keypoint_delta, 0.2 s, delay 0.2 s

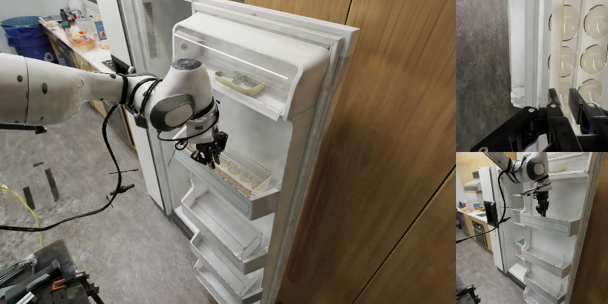R -44 565 620, 13 99 11, 71 -17 69, 17. Camera 974, 0 64 77, 100 0 0

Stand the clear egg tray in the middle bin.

R499506502511498509487504486
